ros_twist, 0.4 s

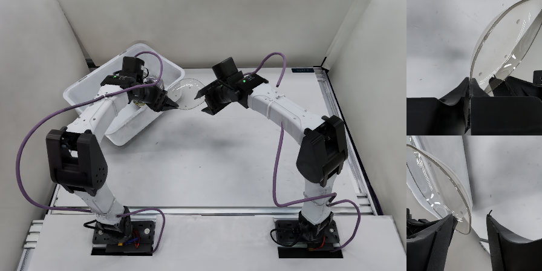R 402 40 200, 50 42 -76, -58 -48 -65, 40. L 401 138 194, 42 -50 -75, 51 -55 66, 3. Camera -124 22 856, 51 2 -86, 0 -100 -2

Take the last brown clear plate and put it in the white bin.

right_twist: {linear: {x: -0.068, y: -0.066, z: 0.061}, angular: {x: -0.01, y: 0.01, z: 0.00}}
right_gripper: {position: 0.040}
left_twist: {linear: {x: 0.010, y: 0.016, z: 0.006}, angular: {x: -0.02, y: -0.01, z: 0.04}}
left_gripper: {position: 0.000}
